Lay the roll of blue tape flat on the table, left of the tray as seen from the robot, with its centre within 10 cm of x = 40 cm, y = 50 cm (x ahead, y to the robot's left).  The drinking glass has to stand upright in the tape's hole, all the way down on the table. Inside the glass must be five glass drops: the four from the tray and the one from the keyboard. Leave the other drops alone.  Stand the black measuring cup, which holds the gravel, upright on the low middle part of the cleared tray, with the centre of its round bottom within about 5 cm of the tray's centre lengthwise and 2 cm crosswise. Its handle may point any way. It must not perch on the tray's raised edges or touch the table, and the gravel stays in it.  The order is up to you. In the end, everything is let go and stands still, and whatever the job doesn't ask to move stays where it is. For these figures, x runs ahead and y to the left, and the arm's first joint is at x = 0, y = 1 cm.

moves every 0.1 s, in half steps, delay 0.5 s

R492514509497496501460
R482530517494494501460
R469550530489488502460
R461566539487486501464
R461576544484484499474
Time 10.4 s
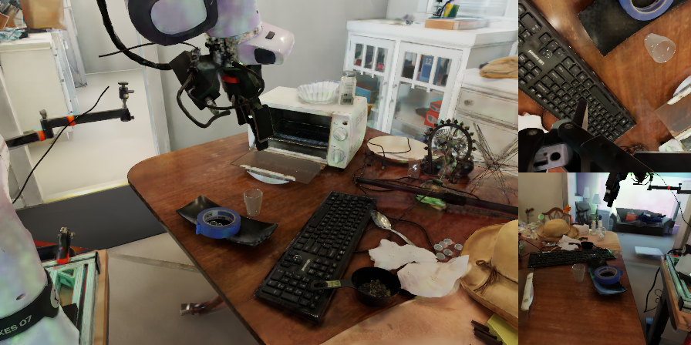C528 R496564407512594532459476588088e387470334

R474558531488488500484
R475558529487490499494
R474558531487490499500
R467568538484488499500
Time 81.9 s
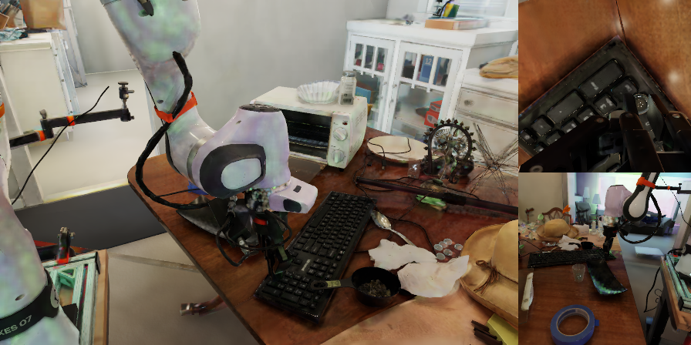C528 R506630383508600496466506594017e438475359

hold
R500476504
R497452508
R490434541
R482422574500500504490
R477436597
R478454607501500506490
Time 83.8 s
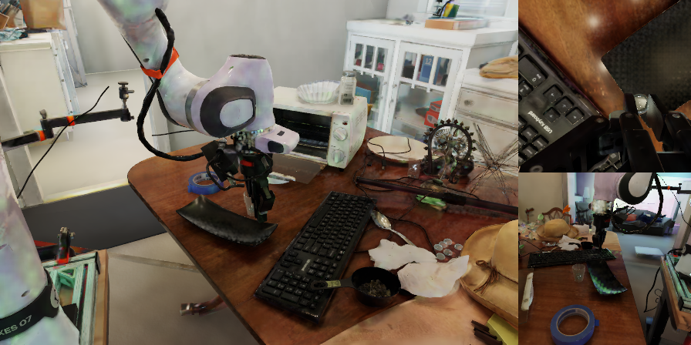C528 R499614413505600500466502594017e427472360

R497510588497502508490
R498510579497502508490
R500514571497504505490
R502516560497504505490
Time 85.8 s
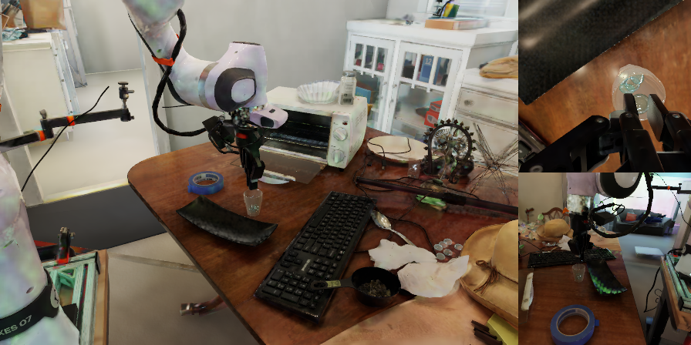C528 R494613446501600502466499594017e433477373

R505506503
R504502500
R502498497
R500496496
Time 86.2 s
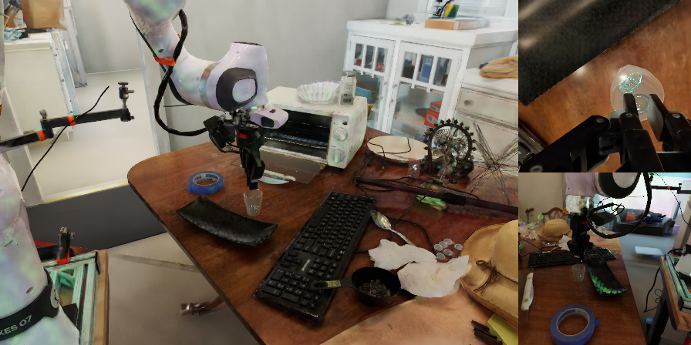C528 R494614447500600501466499594017e434478373

R500496496
R500496496
R500496496
R498496496
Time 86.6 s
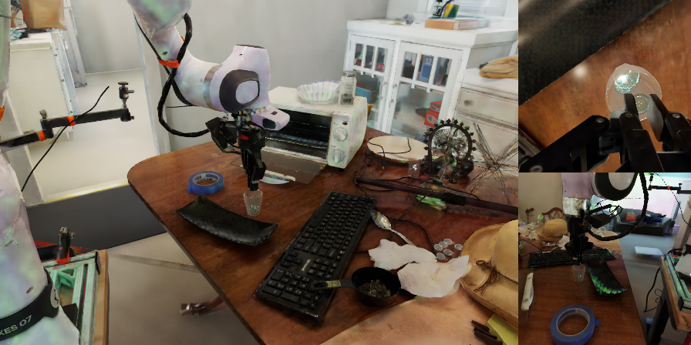C528 R495615448499600500467500594017e435479375

R497496498
R497496498
R497496498
R498498496
R498498496
R498498496
R498500496
R498500496
R498512496
R498522496
R498528499
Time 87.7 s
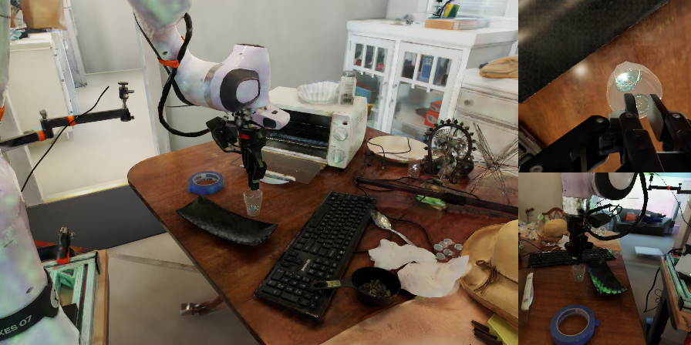C528 R495615448500600500466500594017e435479375

R503534502
R507530507
R510526511
R510520511
R511516512502502497514
R510514511
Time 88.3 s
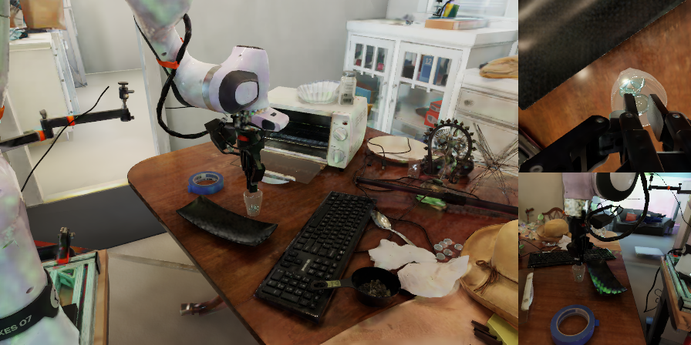C528 R494616447499600499466501594017e435479375

R507508507
R506504506501500498496
R500506500500500500490
R500506500500500500493
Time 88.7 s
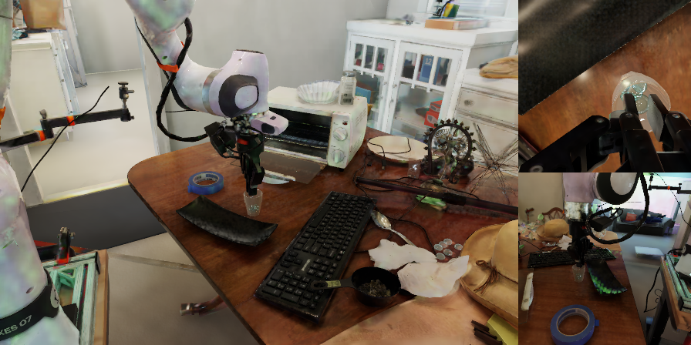C528 R494618447499600499466501594017e436480375

hold
R501496503
R501494503
R501494503
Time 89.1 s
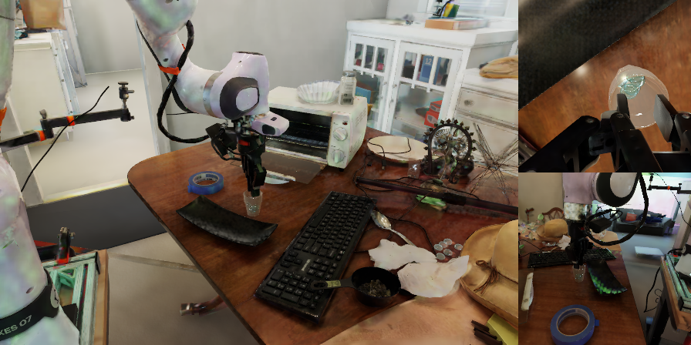C528 R495619448500600500467500594024e437480376

R501494503
R500494500
R500494500
R500496500
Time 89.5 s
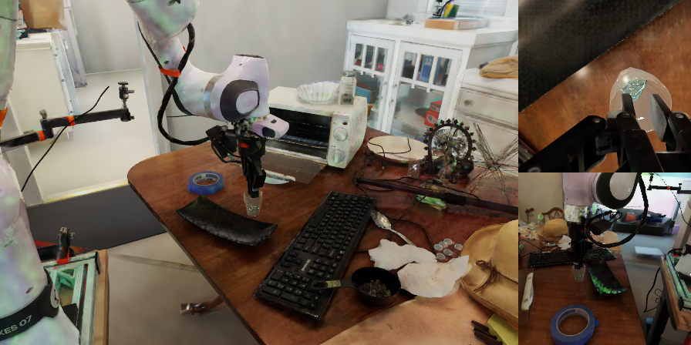C528 R495620447500600500467500594021e437481377

R498496499
R498486499
R498476499
R497470498
R495470497
R493478493
R489486491
R489494491497500505540
R489498491497500505540
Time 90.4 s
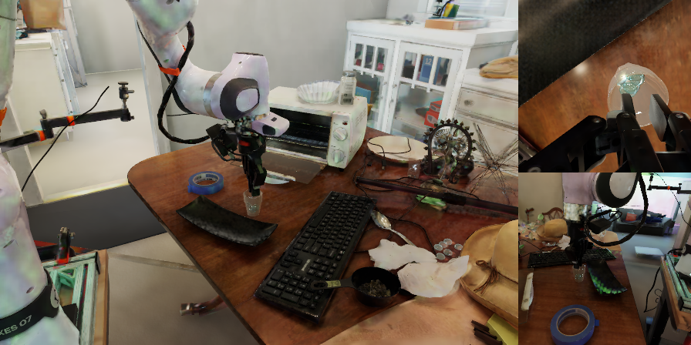C528 R496618448501600501467500594021e436480376

R489498491497500505540
R489498491497500505540
R490498494498500503531
R493496496498500503522
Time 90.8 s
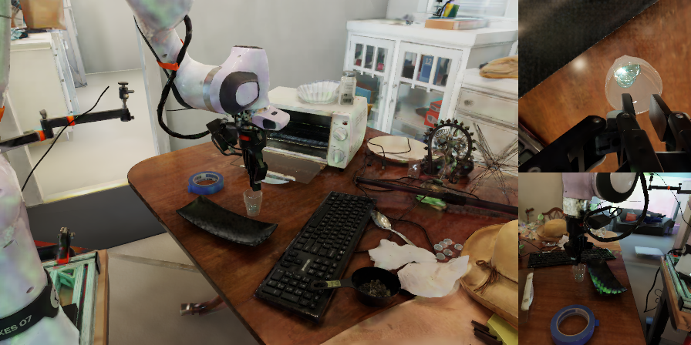C528 R497615449502600502467499594022e435479375

R496498500499500502513
hold
hold
hold
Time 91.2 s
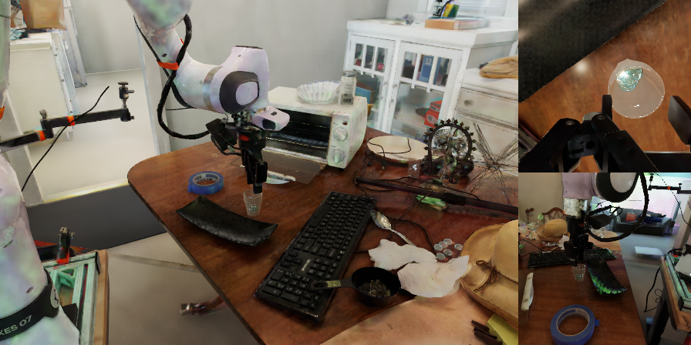C528 R496615448501600500467500594056e435479375

hold
hold
hold
hold
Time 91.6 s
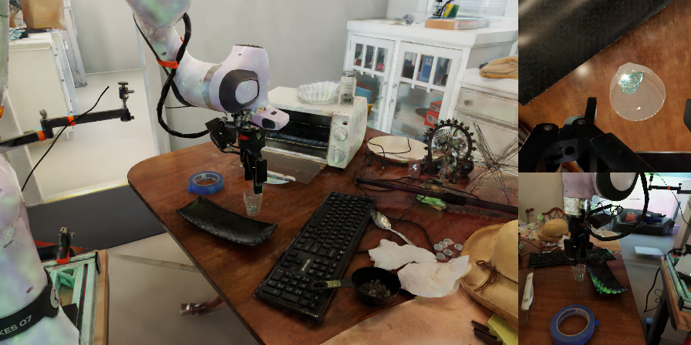C528 R495615447500600500467500594074e435479375

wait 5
R500516500
R500532500
R500546500
R502556501
R505552503
R507546504
R508532505
R511520505
R511512505503500495488
R513508506503500495488
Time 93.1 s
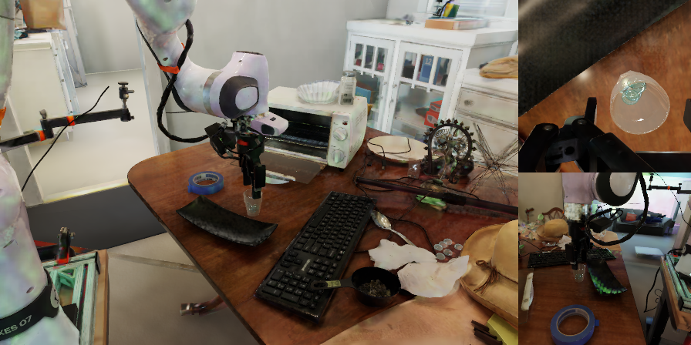C528 R494619447499600499467501594074e436480376

R511508505503500495490
R511508505
R509508501
R506508499
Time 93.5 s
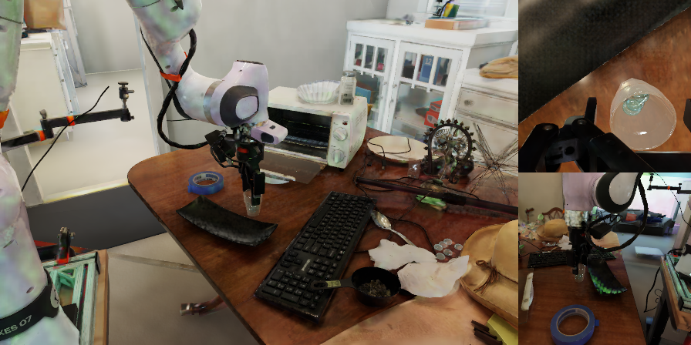C528 R493623447498600499467501594073e438482378

R504504498
hold
hold
hold
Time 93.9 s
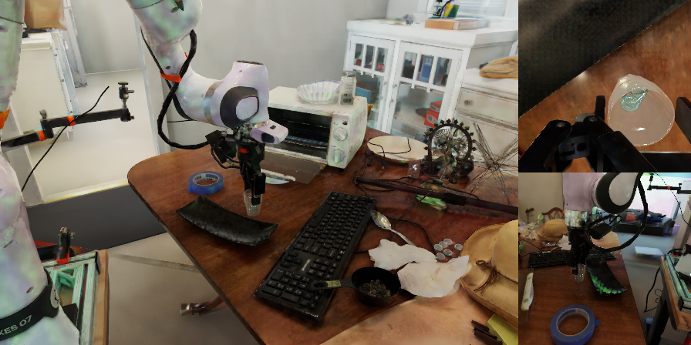C528 R494624448499600500467500594061e438482378

R498498499500500500460
R498498499500500500460
R498498499500500500460
R498498499500500500460
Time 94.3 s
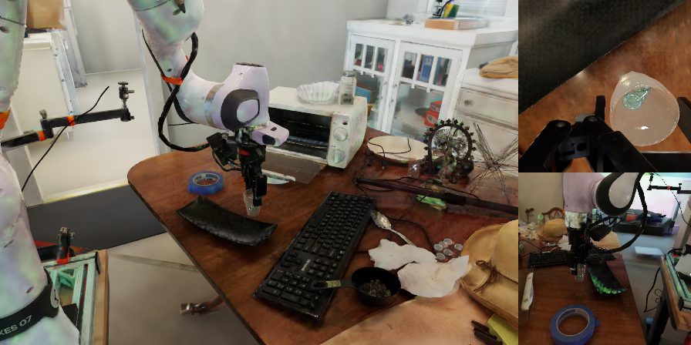C528 R495625448500600500467500594061e439483379

R498498499500500500460
R498498499500500500460
hold
hold
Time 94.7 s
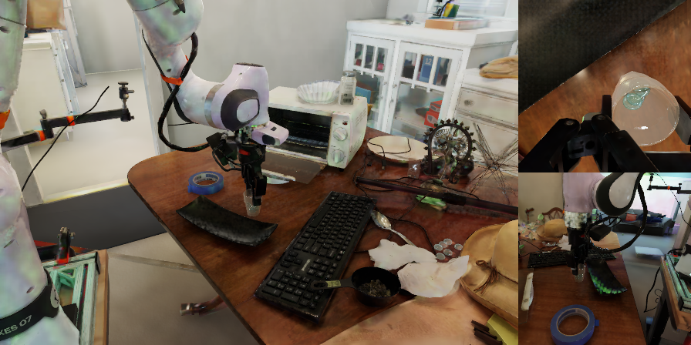C528 R495625448501600500466500594052e439483379

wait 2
R498474499
R498450499
R492420505
R482396510
R459410528
R440434547
R427462563
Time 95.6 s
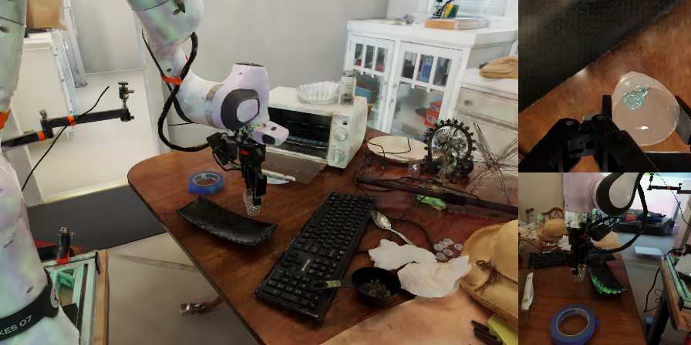C528 R495624448501600500466500594052e438482378

R424484568497502505490
R427496570497502505490
R434498572
R458500556
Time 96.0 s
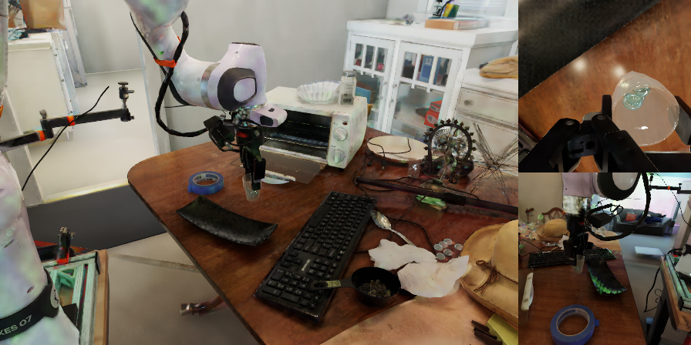C528 R494613451503600501466500594052e434479375

R459504557
R459506562
R450506572
R460506560
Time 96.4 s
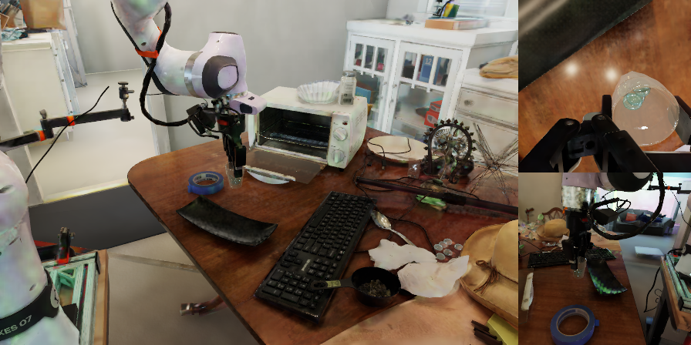C528 R482609460502600502466499594052e430478376

R457508560
R461510558
R461512558
R463512555
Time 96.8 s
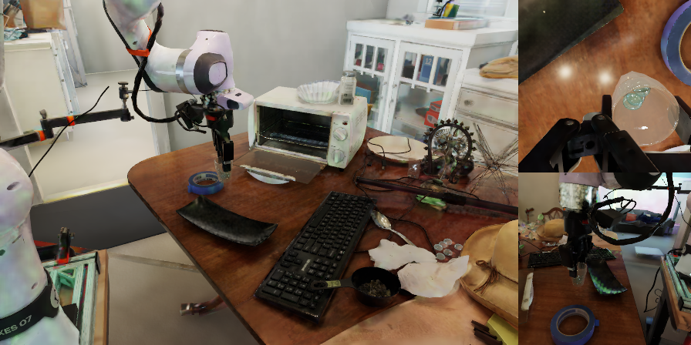C528 R474609468502600502467499594052e428478379

R477510540
R484512533
R488514526
R488516526
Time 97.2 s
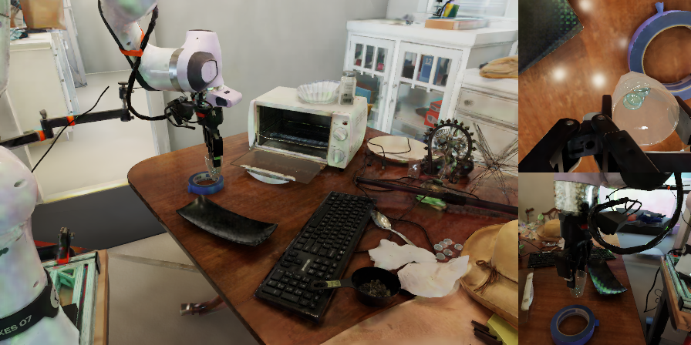C528 R467610476502600502467499594052e428480382

R487516525
R487514525
R490514524
R490514524
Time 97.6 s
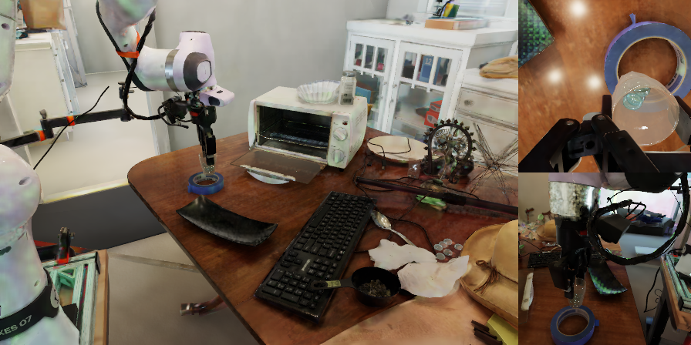C528 R462611481502600502467499594052e428482386

R490514524
R493510519
R497508517
R499504513
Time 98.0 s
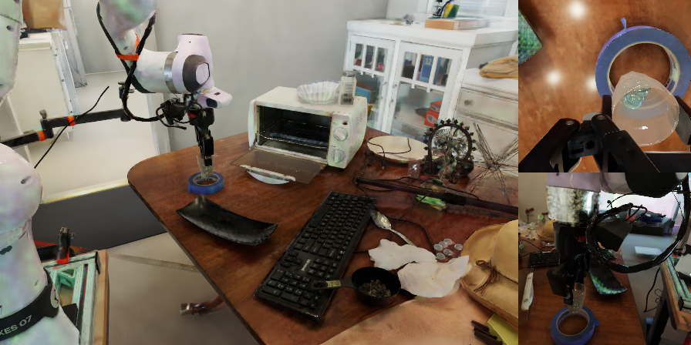C528 R460613483502600501467499594052e428483387

R501502513
R501502510
R501504510
R500504507
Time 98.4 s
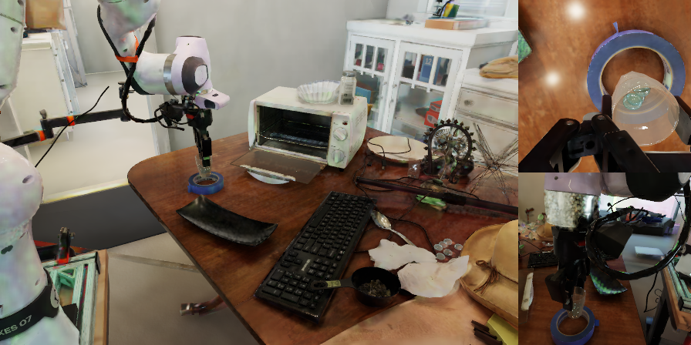C528 R459614485501600501467499594052e428484389

R498504506
R500502504
hold
hold
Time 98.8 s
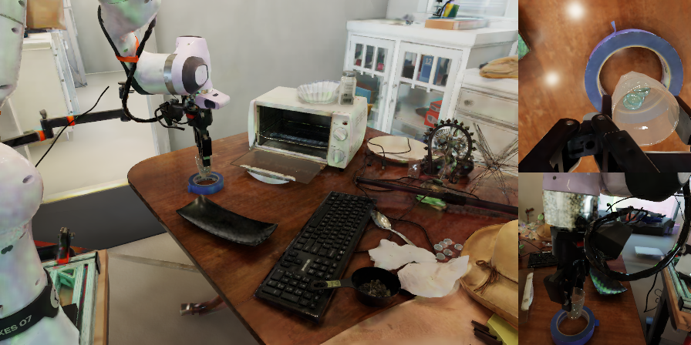C528 R459614486501600501467499594052e428485389

hold
hold
R500498496
R500498496
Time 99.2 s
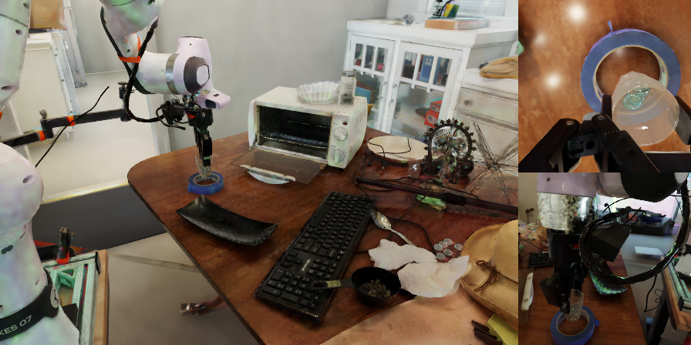C528 R459615487501600500467500594052e429486391

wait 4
R498514496
R498530496
R498546496
R498556499
R502550504
R504540505
R506528506
R507522507
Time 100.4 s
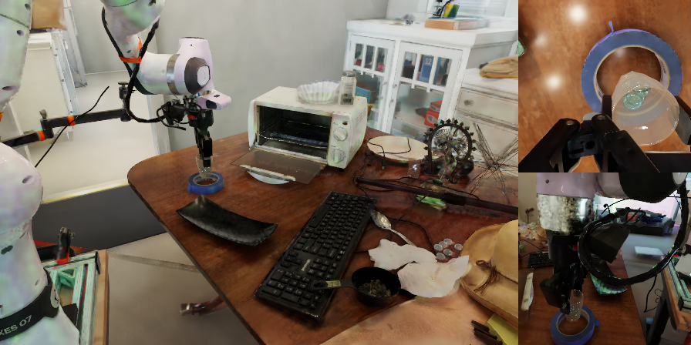C528 R459616486500600499467501594052e429487391

R507518507
R509518508
R508516505
R510514506
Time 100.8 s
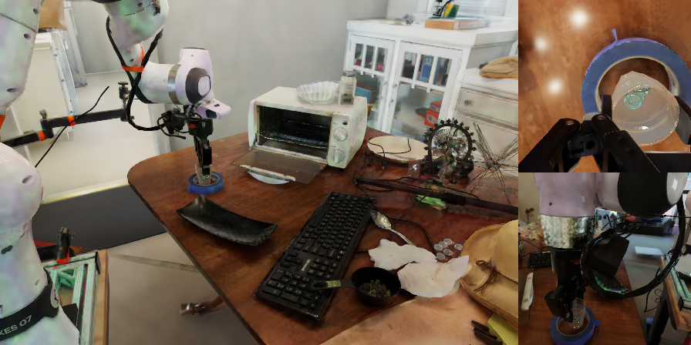C528 R458622486499600498467501594052e430489393

R507512507
R507510507
R507510507505500496522
R507510507505500496522
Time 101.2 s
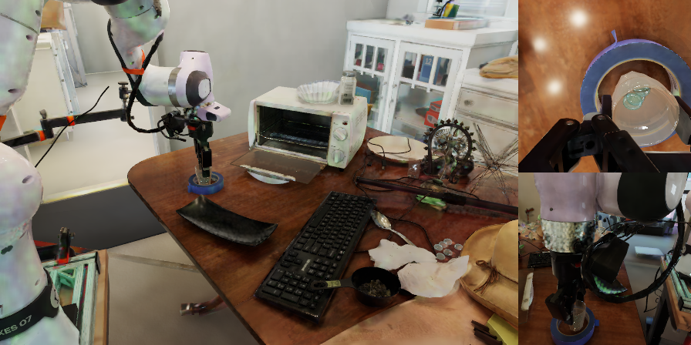C528 R457623486499600498467501594052e431489394

R507510504502500497522
R503508499501500498516
R498504499500500500506
hold
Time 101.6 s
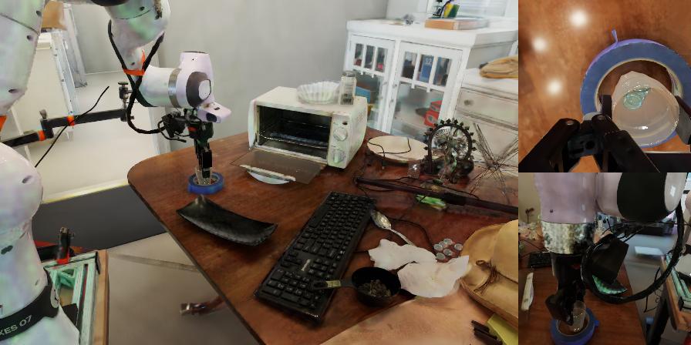C528 R458624486499600499467501594052e431490394

hold
hold
hold
hold
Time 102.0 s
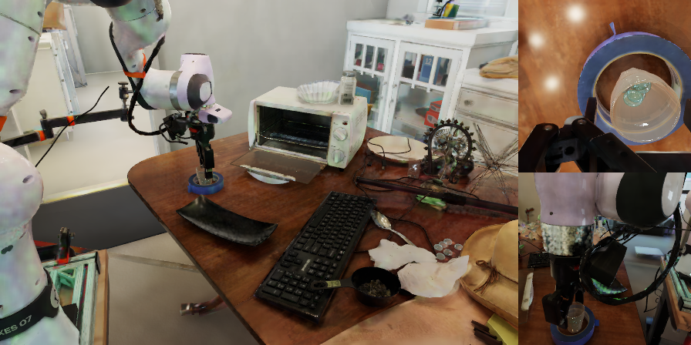C528 R459625486500600500467500594074e431490395

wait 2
R500474500
R500450500
R503418495
R505394484
R521408459
R536432435
R547460414
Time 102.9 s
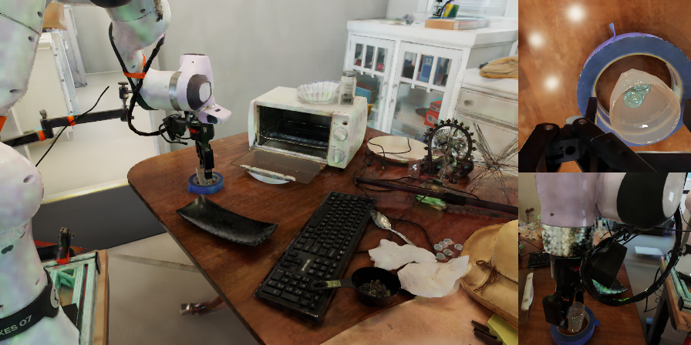C528 R459625487501600500467500594073e431490394

R554482404495496504500
R552492403498496503500
R550494406498494503500
R535492430501494503500
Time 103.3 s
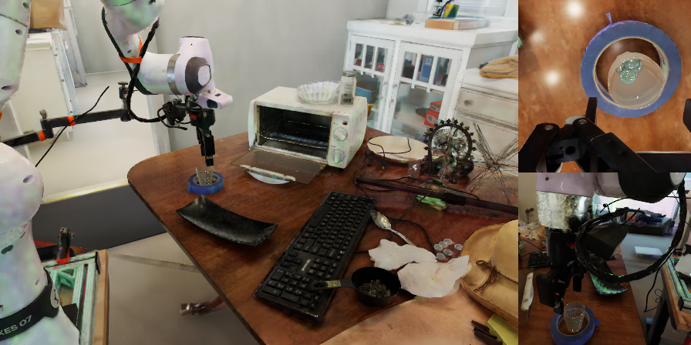C528 R461613486502600501468499595073e429485390

R535490433502496504460
R537490434505496503460
R545490425505496503461
R538490436503496502471
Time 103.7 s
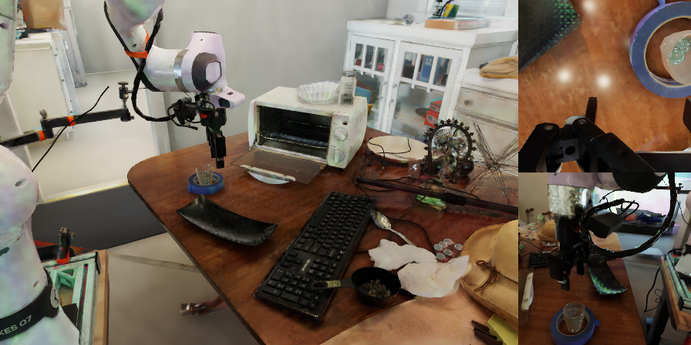C528 R471611474502600499469501595073e429481383

R539490435506498502481
R542490434506500502491
R546490427508502503500
R537490438506502502500
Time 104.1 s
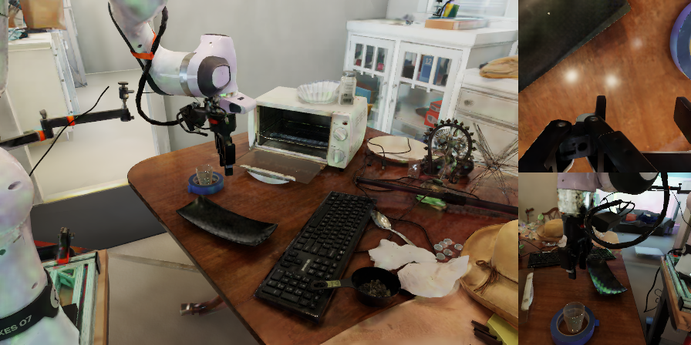C528 R477611464501600499470501595055e430479379

R539490437508502503500
R541490436508502503500
R548490428508502503500
R540490440506500502500
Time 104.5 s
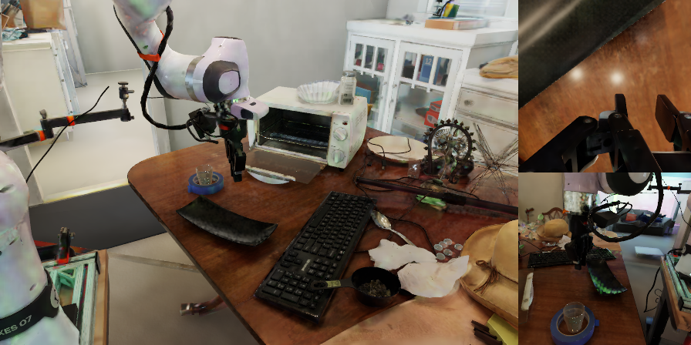C528 R485612455501600501471500596031e430477375

R541490438507500500500
R541490438509502501500
R547490430509502501500
R539490442506500502500
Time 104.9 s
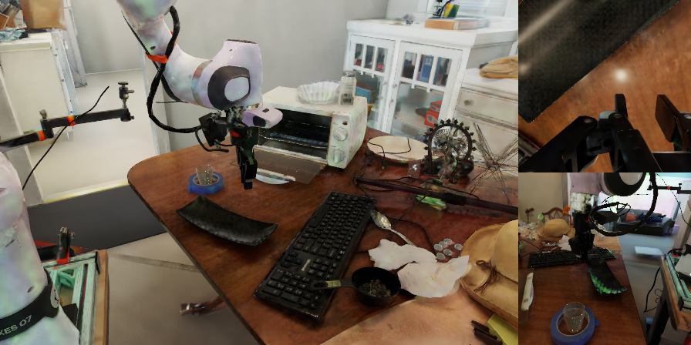C528 R492612445500600503475497597031e431476371

R541488438506500502500
R543490440507502500500
R550490432509502501500
R540490445507500500500
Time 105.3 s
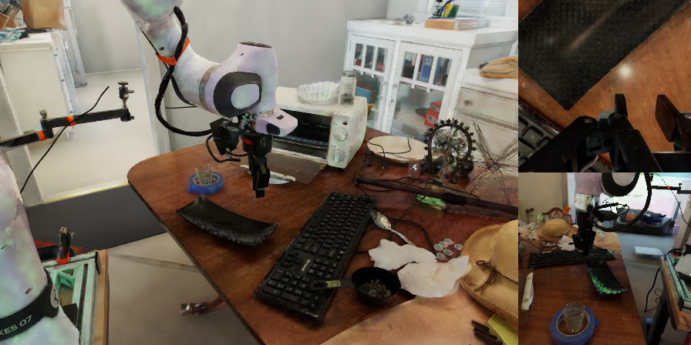C528 R499612435500600506479494598031e432475368

R542490441507500500500
R545490441509502501500
R549492434509502501500
R541492446507500500500
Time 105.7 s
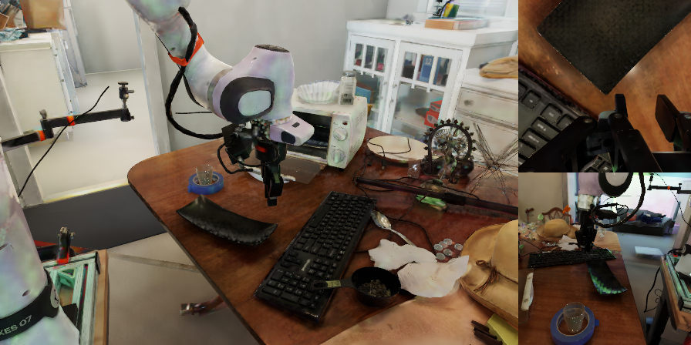C528 R507612426500600508483492598031e433475365

R545492443507500500500
R547492444507502500500
R556494438509502501500
R548494450507500500500
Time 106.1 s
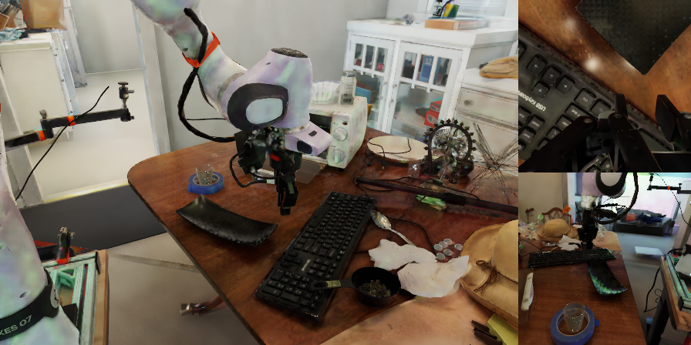C528 R514612416500599510486490599031e434475363

R554494449507500500500
R558496449508502503500
R567498443508502503500
R558502454507500504500
